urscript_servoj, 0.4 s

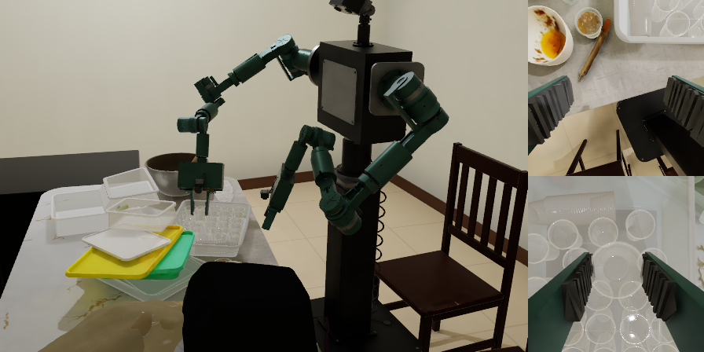R joints -35 72 26 -68 59 63 -10, 493 -80 109, 18 39 -90, 91 -41 0, 41. L joints 42 80 -19 -115 -31 107 -73, 332 148 151, 34 -15 -93, -42 -91 0, 80. Camera 902 1676 888, -32 -88 -34, -94 34 0
servoj([-0.6057, 1.2480, 0.4550, -1.1838, 1.0360, 1.0975, -0.1693]) # right
rq_move(125) # right
servoj([0.7281, 1.3967, -0.3343, -1.9985, -0.5480, 1.8743, -1.2724]) # left
rq_move(0) # left

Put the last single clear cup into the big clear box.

servoj([-0.6058, 1.2697, 0.4605, -1.1476, 1.0326, 1.0879, -0.1874]) # right
rq_move(130) # right
servoj([0.7436, 1.3959, -0.3421, -2.0092, -0.5364, 1.8820, -1.2629]) # left
rq_move(2) # left
